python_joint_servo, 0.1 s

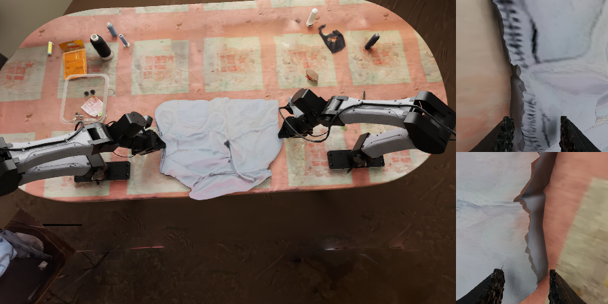R joints 55 78 31 -19 -23 51, 101 -209 31, -10 51 -85, 12 -84 -52, 33. L joints -60 56 19 -23 12 -70, 80 250 38, 5 -53 -85, 10 -84 53, 32. Camera -209 4 1010, 25 0 -97, -5 -100 -1
right.servo_j([0.958, 1.368, 0.538, -0.335, -0.396, 0.881])
right.gripper.move(0.033)
left.servo_j([-1.046, 0.980, 0.336, -0.397, 0.217, -1.229])
left.gripper.move(0.032)

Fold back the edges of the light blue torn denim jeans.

right.servo_j([0.970, 1.389, 0.529, -0.282, -0.385, 0.902])
left.servo_j([-1.049, 0.997, 0.299, -0.333, 0.213, -1.233])
left.gripper.move(0.033)
